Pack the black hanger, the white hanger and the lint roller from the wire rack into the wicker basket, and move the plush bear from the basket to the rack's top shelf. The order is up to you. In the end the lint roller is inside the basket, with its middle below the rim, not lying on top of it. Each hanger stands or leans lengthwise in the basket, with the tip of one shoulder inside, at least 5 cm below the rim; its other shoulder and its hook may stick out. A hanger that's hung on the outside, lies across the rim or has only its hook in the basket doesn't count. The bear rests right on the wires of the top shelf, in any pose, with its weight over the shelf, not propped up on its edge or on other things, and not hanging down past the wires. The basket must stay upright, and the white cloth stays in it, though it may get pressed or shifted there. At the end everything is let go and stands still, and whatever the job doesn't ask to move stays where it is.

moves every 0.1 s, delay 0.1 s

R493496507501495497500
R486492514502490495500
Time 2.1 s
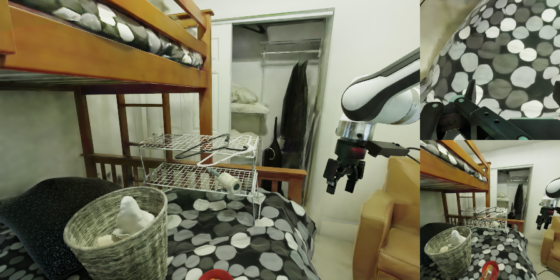C512 R596580391486599494410485459089e632470287

R477488524502486492493
R472486532502483489493
R473488534501484489494
R471490535500483489500
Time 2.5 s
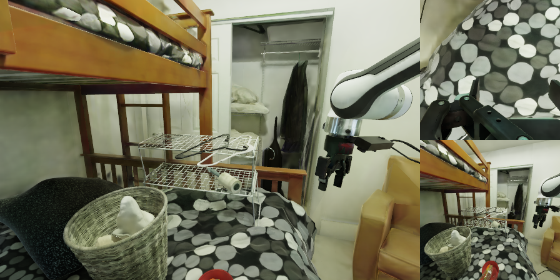C512 R590577396492600497415492449081e630470291

R471491537499483488500
R471491537499483488500
R468490537499483488492
R465489536500482488492
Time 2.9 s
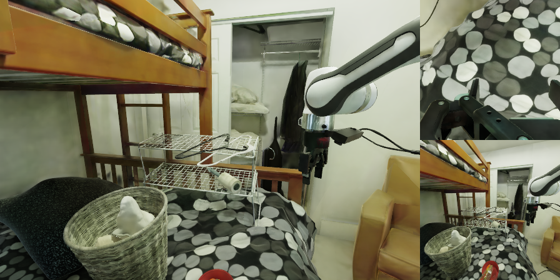C512 R579574406503600498425501434080e623468303

R467489533500484489494
R466488532501483489500
R465487531502482488500
R470488527502484489500
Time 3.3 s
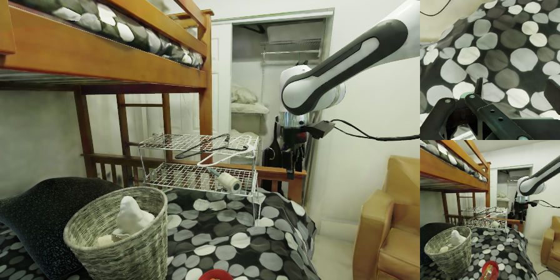C512 R568572414513599502438509422073e616469312

R467486526503483489491
R466485526504482489491
R472486523503484490494
R469486522503484490500
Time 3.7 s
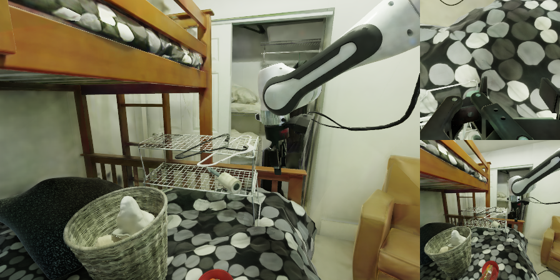C512 R558569420520598509453518414064e610470318

R466485523504483490500
R470486522504485491500
R466486522504484491492
R464485522504483490492
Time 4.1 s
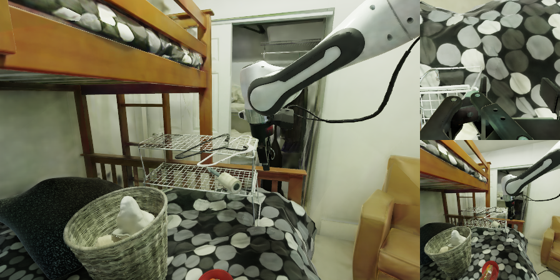C512 R549566424525596516466524409064e605471322

R468486520504485491494
R465485521505484490500
R462484522505482490500
R468485519504485491500
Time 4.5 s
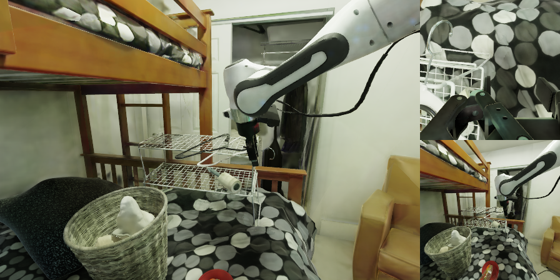C512 R539563428528593525484530406057e600473326

R465485520505484491494
R463485521506483490494
R467486519505485491495
R463487519505485491500
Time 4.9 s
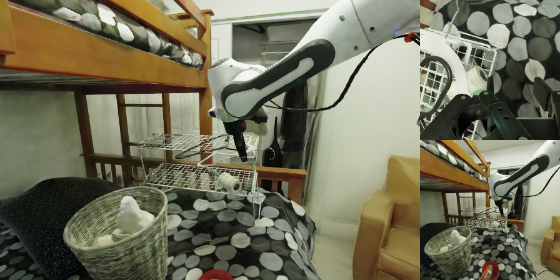C512 R529560433530589535502536407051e595476329

R461487521505484491500
R465488520505486491500
R462489521505485491496
R459490522506483490500
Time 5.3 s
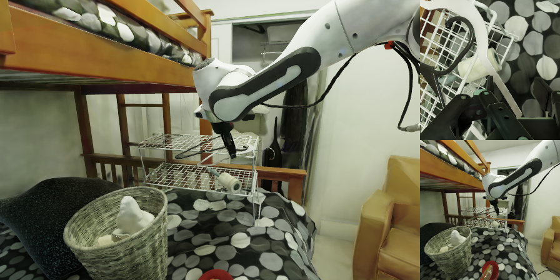C512 R517558437529584545522540411050e589480332

R463491520505485492500
R460493521506484492500
R457494524507483492500
R461494523506485493500
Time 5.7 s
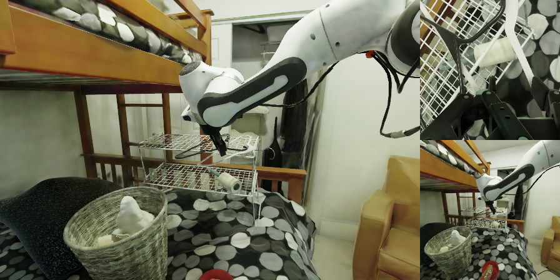C512 R507557441528579554539542418046e584484335

R457497524506483493495
R454498525507481492495
R461498523506484494500
R458499523506484494500
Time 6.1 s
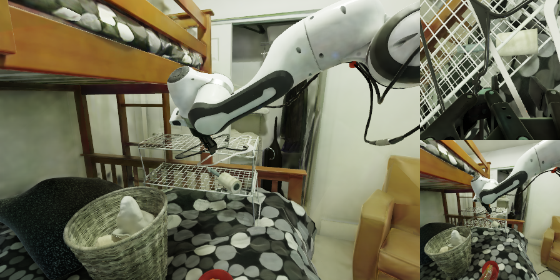C512 R496557446524574563555542428041e578488338

R457499523507483493500
R458498523507484494500
R460498521506486495495
R465497519505489496495
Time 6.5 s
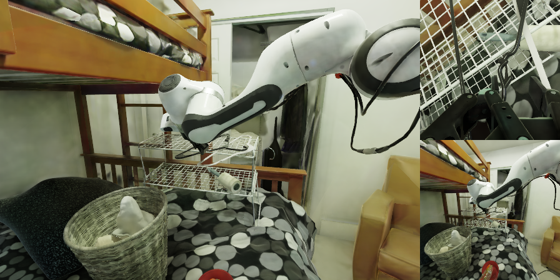C512 R487558450519570568567542438041e574493340

R469495518504491496500
R473494516504492497500
R476494515504493498500
R479494513504494498500
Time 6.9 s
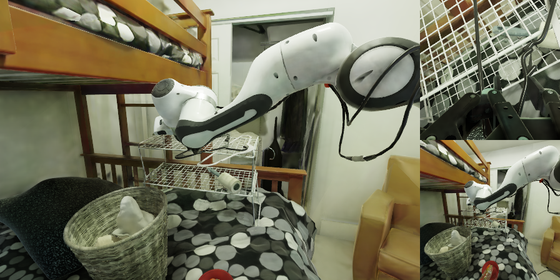C512 R479559453516568572574540446036e570498342

R481495512503495499500
R482495511503495499500
R483495511503496499500
R484494511503496499500
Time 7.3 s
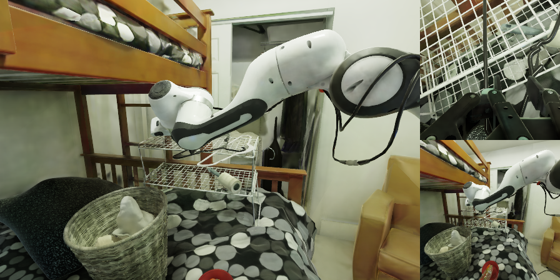C512 R476559455515567573576539449036e568501343

R486494510503496499500
R489494508503497499500
R492494507503498500500
R493494506
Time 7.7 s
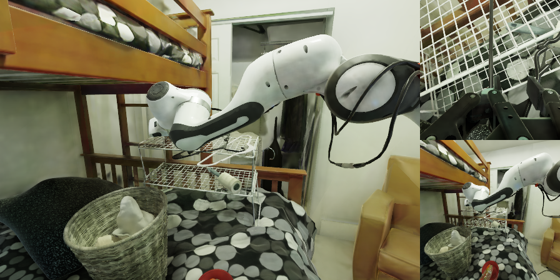C512 R474559455514566573577539450036e567503344

R494494506
R494493506
R495495505
R496497504
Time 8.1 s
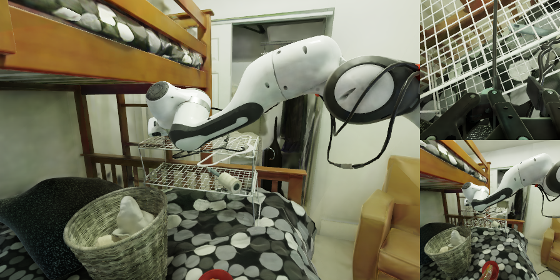C512 R473558456513565575578540451036e566503344

R498499502
hold
hold
hold
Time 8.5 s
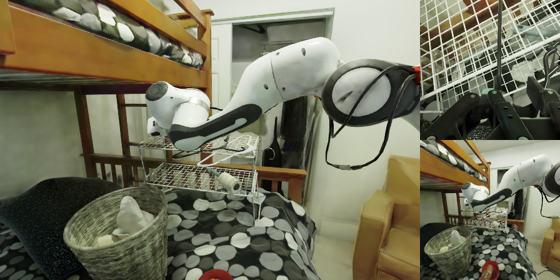C512 R473558457513565575578540452036e566504344

hold
R493503504501500502500
R486506507503501504500
R486507507503501505500
R490511510502502504495
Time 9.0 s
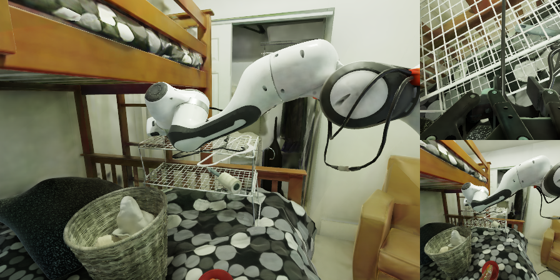C512 R470559458511564576578542453036e565506345

R495512511501502503495
R498510513501502503500
R500509512501502502500
R500508511
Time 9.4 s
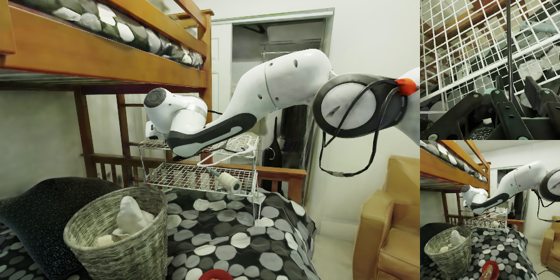C512 R469561461511563577577543454031e563509346

R501508510
R500507510
R501507510
R501505508
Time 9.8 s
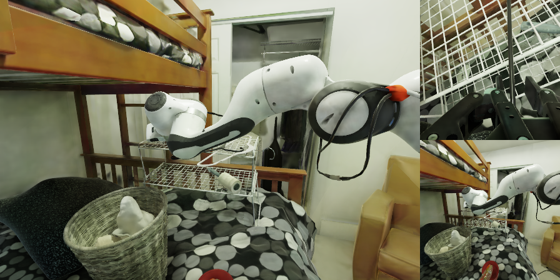C512 R469564463511562577577544453031e562512347

R501504506
R501502504
R501502503499500502470
R501502502499500502470
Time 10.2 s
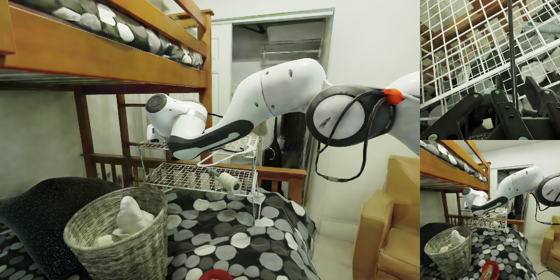C512 R469564464511562577577544453028e562513348

R501502501499501502473
R500502499499501501483
R499502497499501501493
R499502497499501501494
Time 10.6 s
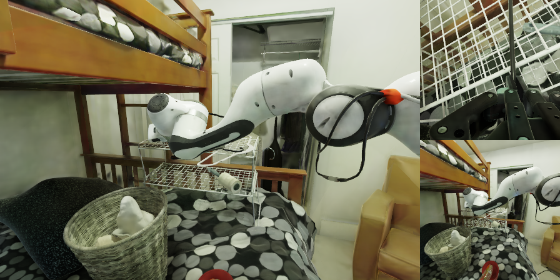C512 R470564465511563577576545453007e562513348

R500502498499501501494
R501502498
R501501499
hold
